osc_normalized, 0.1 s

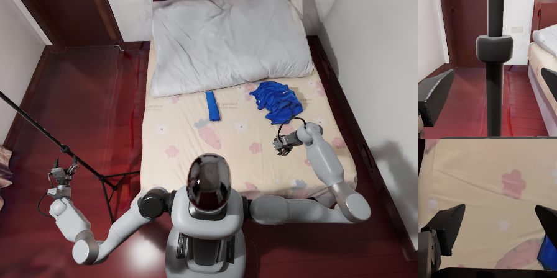R 415 -362 305, 19 23 -95, 91 32 26, 74. L 256 832 294, 96 28 2, 28 -96 0, 90. Camera -188 -10 1457, 48 3 -88, 9 -100 1

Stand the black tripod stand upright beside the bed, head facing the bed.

[0.000, 0.000, 0.000, 0.000, 0.000, 0.000, -0.52, -0.028, -0.006, 0.012, -0.001, 0.003, 0.006, -0.82]
